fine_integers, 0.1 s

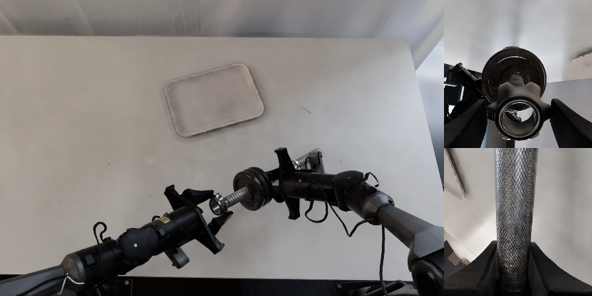R 265 -71 108, 30 66 -69, -79 -23 -57, 24. L 184 40 182, 50 -66 -56, 75 65 -9, 55. Camera -14 21 930, 41 1 -91, 1 -100 -1
26497,-7070,10814,-19870,12146,1253,2449,18411,4042,18199,8744,20465,-5816,5514

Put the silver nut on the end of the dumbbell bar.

26983,-7096,11203,-19564,12403,1306,0,18818,3230,17514,7639,21360,-6436,3778
